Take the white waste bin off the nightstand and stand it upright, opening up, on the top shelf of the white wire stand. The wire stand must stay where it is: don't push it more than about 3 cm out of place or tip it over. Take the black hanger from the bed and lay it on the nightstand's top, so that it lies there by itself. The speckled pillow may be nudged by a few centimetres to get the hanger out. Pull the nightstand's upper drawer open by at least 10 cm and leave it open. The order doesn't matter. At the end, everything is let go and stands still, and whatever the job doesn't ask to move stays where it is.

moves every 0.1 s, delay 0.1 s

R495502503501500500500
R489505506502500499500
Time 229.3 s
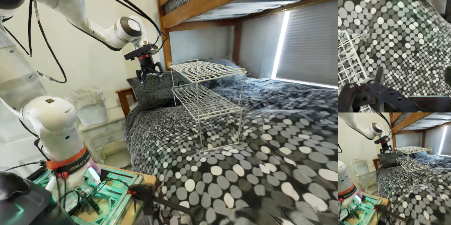C526 R473552430515593466406524524089e396459358

R475511515506500498500
R462517523509500496500
R445523530513500495500
R433526533516500494500
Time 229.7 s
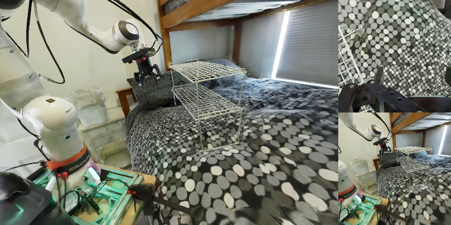C526 R467556435517594470406525524089e394459357

R426528535518500493500
R423528534519500493500
R424529533519500493500
R425529533519500494500
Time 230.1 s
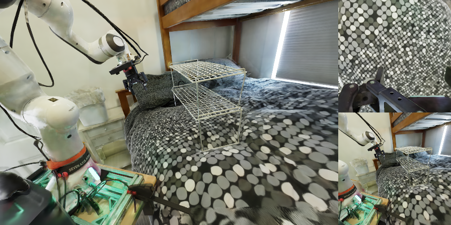C526 R446566448524596486407527526089e390459353

R427529533519501494500
R428529534519501494500
R430529535519500493500
R431530537518500492500
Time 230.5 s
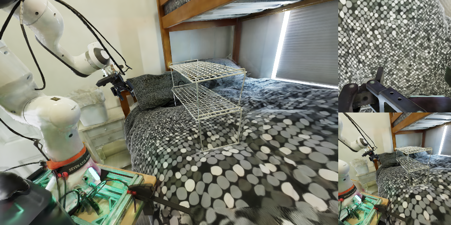C526 R423575460530595504409527531089e386459352

R432533538518499492500
R431535540517499493500
R432539541517497494500
R434542542516495494500
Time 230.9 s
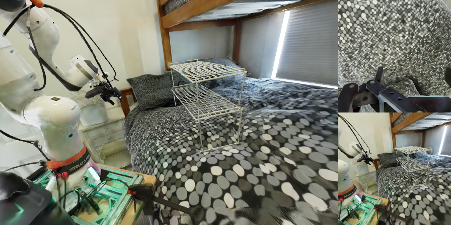C526 R400584470539589523411530534089e384459359

R434545545516492494460
R433549547515490493460
R435554546514487491460
R433558546513484489470
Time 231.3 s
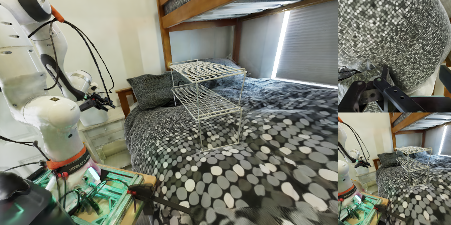C526 R381596478544580541410533530072e387462377

R433563543512480487480
R435567539511477485490
R442568533510475483500
R448569529508473482500
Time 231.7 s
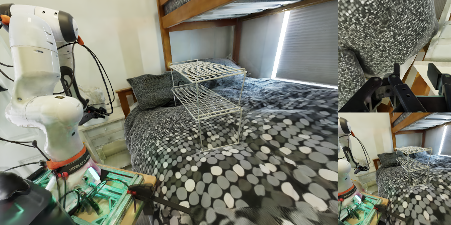C526 R362613487543567561411544514047e387474401

R455567525507473481500
R459565524507472480500
R460563522507472480500
R460562521507471479500
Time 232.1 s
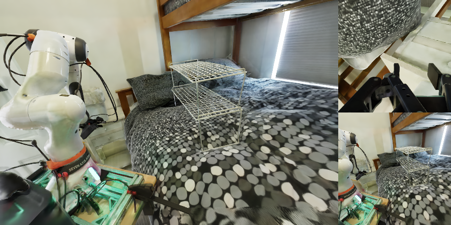C526 R348632491533554577420560492047e380491418

R463556520506474480500
R466551519506477481500
R474538518505482485500
R480527516505487488500
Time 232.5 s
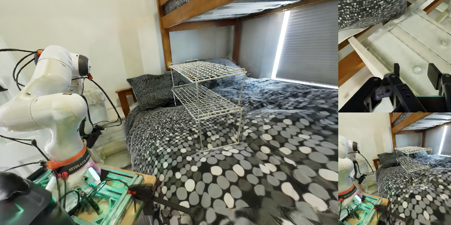C526 R337648494520546587436573477047e371507426

R488514514504492492500
R493505512503495495500
R496500510502497497500
R498497509502498497500
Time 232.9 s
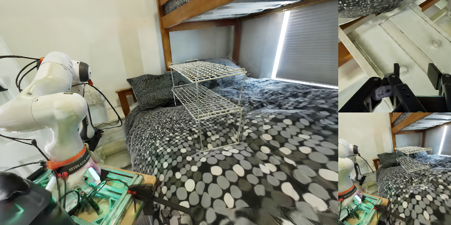C526 R334654495516543589442577473047e368514428

R498497508502498497500
R498498507502498498500
R499499505
R499500503
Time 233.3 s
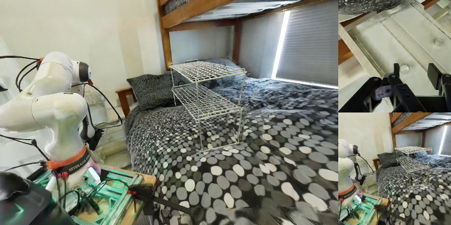C526 R334653497516542590444578473047e368515428

hold
hold
hold
hold
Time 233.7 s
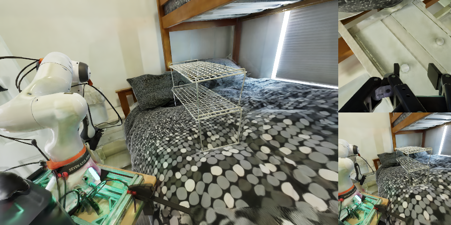C526 R333653497515541590444579474047e367515428

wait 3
R500501506
R499502513
R498505527
R497510539
R496513542
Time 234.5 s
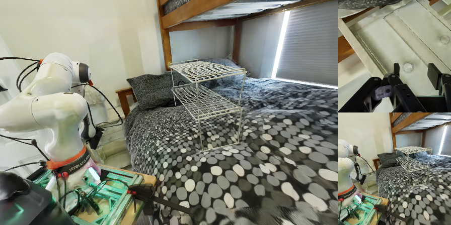C526 R333653502515539591445580475047e367516429

R496514541
R496514534497499500500
R495513528497499501500
R495512523497500501500
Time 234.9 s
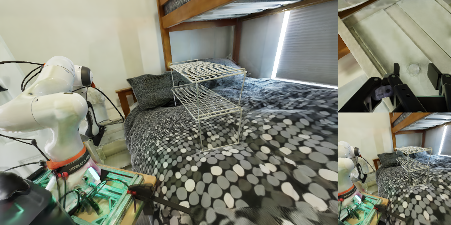C526 R332655513515538591445580476047e367521430

R495510520497500501500
R496509513497500501500
R498507508497500501500
R500506503497500501500
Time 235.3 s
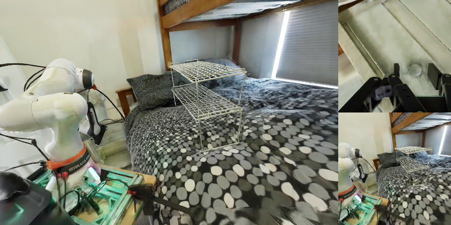C526 R330656518515538591446580475047e367525431

R500505501497500501500
R500504501497500502460
R500504501497500502460
R501502501497500501460
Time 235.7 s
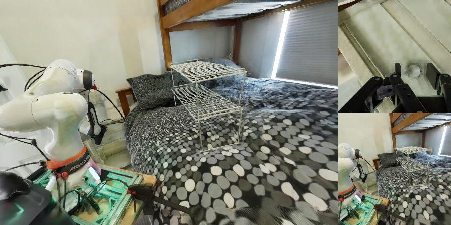C526 R330657519515539591445580474034e368525431

R501501501498500501467
R500500500499500501477
R500499500500501500482
R500499500500501500482
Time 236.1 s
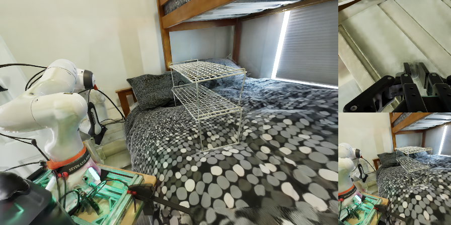C526 R330658519514541590445579473019e368525431

R500499500500501500482
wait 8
R504499492
R507499485
R514499469
R522500453
R528500439
R532500430
R534499427
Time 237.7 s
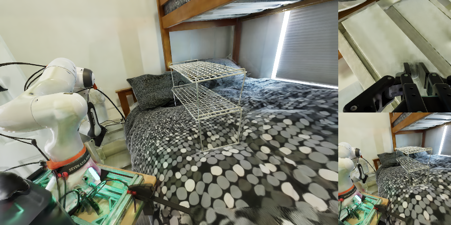C526 R334658512515539591446580474019e368523431

R534499426
R530499434e495476492
R526499443e493480492
R519499458
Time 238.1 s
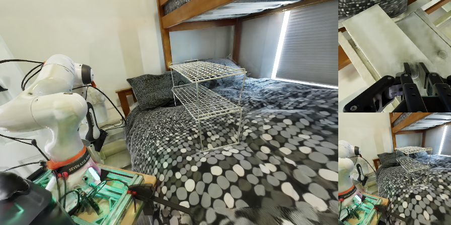C526 R341658497515539591446580474019e369518430

R514499470
R510499478
R508499482
R506498485499500501527
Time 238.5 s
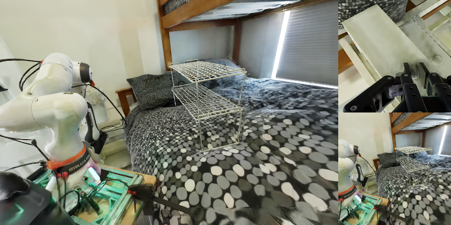C526 R344658491515540590445580474019e368516429

R504498489499500501527
R502498494500500501527
R500495502501500500518
R497492510502500500509
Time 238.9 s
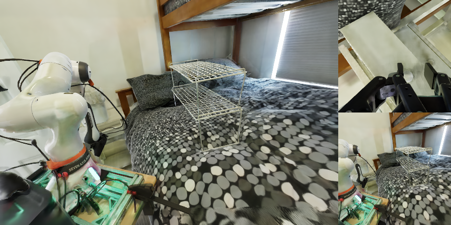C526 R346660485514542589445578472041e368515428

R497492511
R497494508
R498498505
R499501502
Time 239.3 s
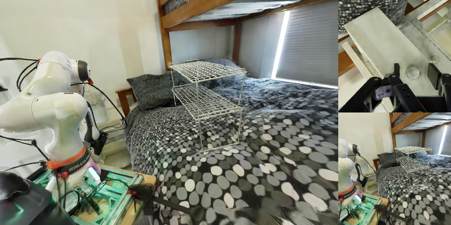C526 R345657488514541590444579473046e368514428

R499503501
R500503501
R500503501
R500504501
R500504500
R500504500
R500504499
R500503499
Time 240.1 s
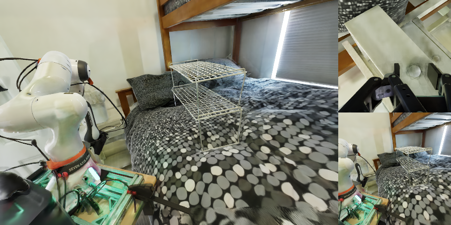C526 R345657488514541590444579473046e367514428

R500502500
hold
hold
hold
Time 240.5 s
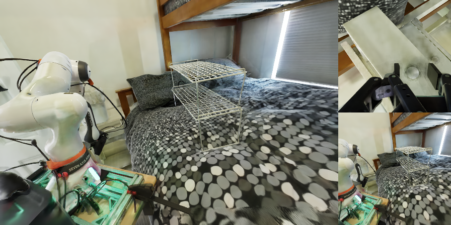C526 R345658488515541590445579473046e367514428

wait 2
R501498493
R502497486
R506486472499502501500
R509474460499503503500
R513444468498508509500
R517417481497512515500
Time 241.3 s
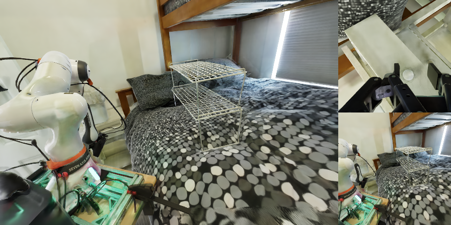C526 R347657482517543589444578473046e368511427

R521397495496515519500
R526387502495516521500
R530384502495517521500
R531387499495517521500
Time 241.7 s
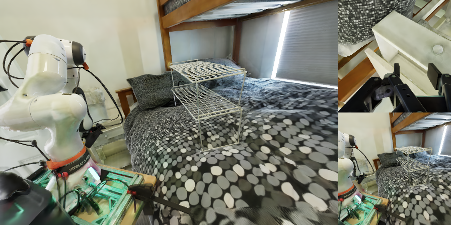C526 R349634483522552583427565479046e376490416

R530390496495517521500
R530393494495517520500
R530395494495517519500
R530397495495517518500
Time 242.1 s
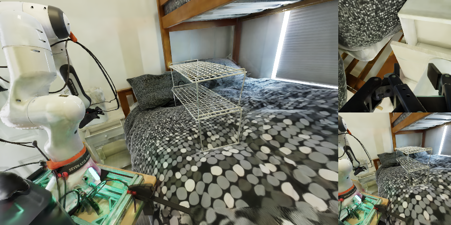C526 R355600487524565572410542492046e384467388

R530402495495517517500
R525430493497511511500
R525440492498510510500
R522461489497508507500
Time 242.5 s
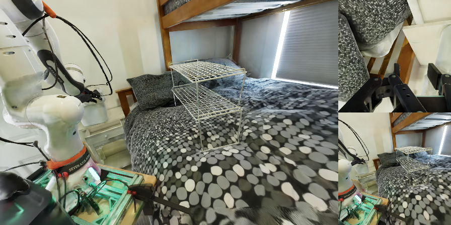C526 R359576489522572566404527503046e384460367

R519458493496509508500
R515464493496508507500
R512451497496509510500
R510462495496507507500
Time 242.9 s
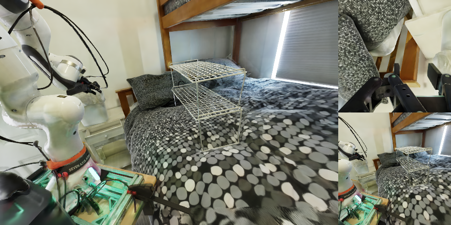C526 R362563491520576561402516511046e384459357

R491466506496506508530
R470472517495506509530
R454488524495503508527
R448502528496501506517
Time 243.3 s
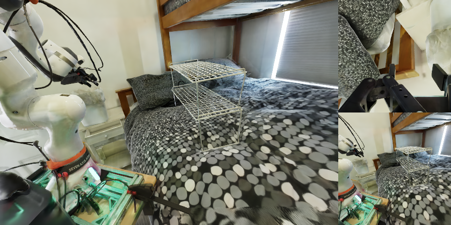C526 R356550493513579559401504517063e386459353

R459514525496500503508
R471519521496501502500
R486516514496502500500
R496511508497503499500
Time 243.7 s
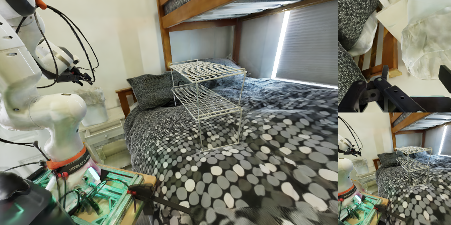C526 R342550499507581558401498514076e385459362

R502507504498503498500
R505505500499503498500
R505504498499503497500
R506505498499503497500
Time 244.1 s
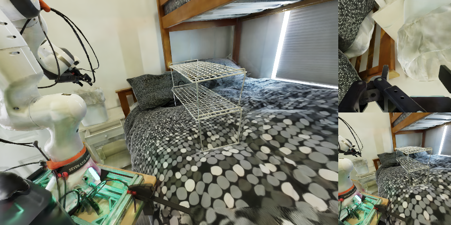C526 R341551501506582558401497515076e384460365

R505504499499502497500
R504502500
R503501501
R502501501
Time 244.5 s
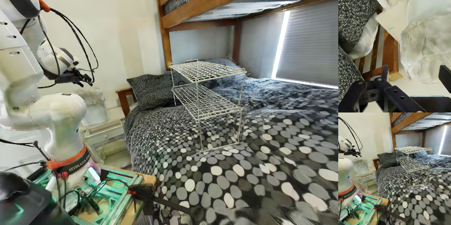C526 R342552501509582557401500517076e384460365

hold
hold
hold
hold
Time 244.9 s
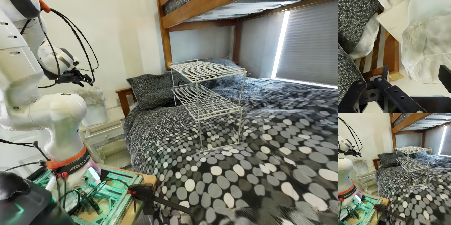C526 R342552501510582556401500517076e384460366

hold
hold
R500500505500497500500
R501500509500495500500
R501502522500488500500
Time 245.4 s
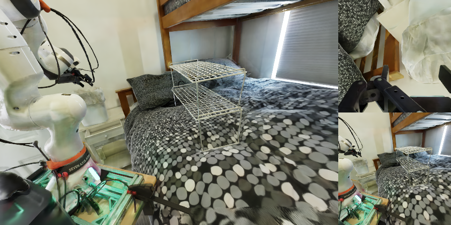C526 R342552501510582556401501516076e384460367

R502503532500481501500
R503505544500475502500
R504506553500471502500
R503510557500470501500
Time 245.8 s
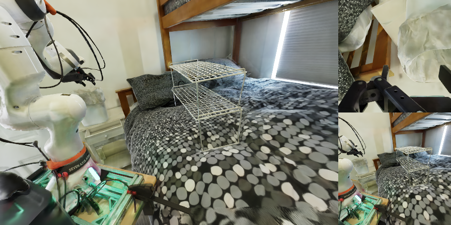C526 R343553511498583556400500496076e385461373

R501509546501477501500
R499512549502477501500
R494523546502481501500
R491533546502485501500
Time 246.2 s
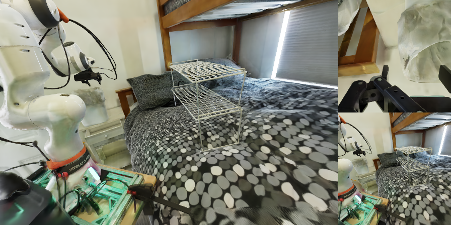C526 R344556522487583554403500476076e386464384

R490540541502491501500
R489542537502494501500
R489538532503497501500
R490533529503497500500
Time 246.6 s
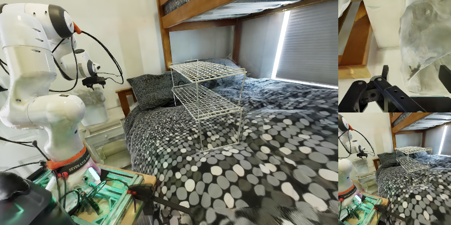C526 R342568531481584552405499467076e386471397

R491526525503498500500
R493520521503499500500
R496510516503500500500
R498503511503501499500
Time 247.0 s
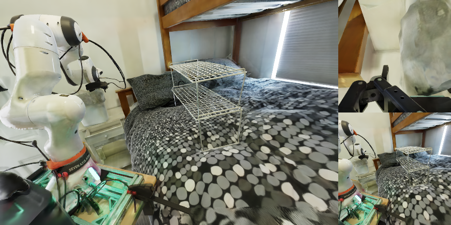C526 R340577537479583551406498465076e386477405

R499498508503501499460
R500496506503501499460
R500496504503500499460
R501497504503500499460
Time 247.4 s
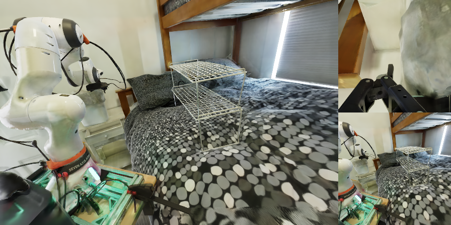C526 R339578538480583552406499465058e386478407

R501498503502500500460
R500499501501500500460
R500500500501500500467
R500501500500500500477
